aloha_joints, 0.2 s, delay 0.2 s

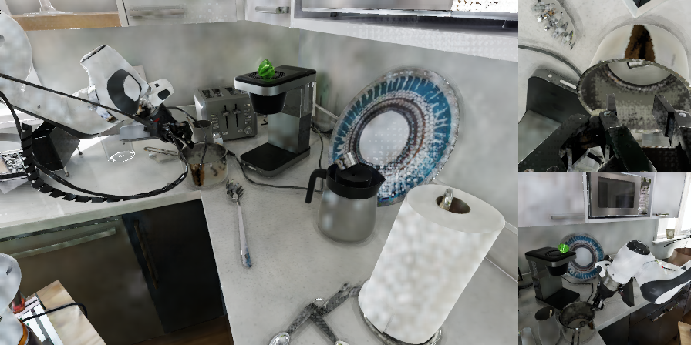R joints 38 -10 -22 -135 -35 153 22, 574 148 171, 52 -6 -85, -29 93 -24, 40. Camera 127 -544 548, 64 56 -52, 64 -77 -3
[0.665, -0.169, -0.378, -2.364, -0.608, 2.668, 0.382, 0.46]

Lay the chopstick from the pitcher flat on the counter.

[0.552, -0.108, -0.199, -2.319, -1.166, 2.803, 1.146, 0.46]
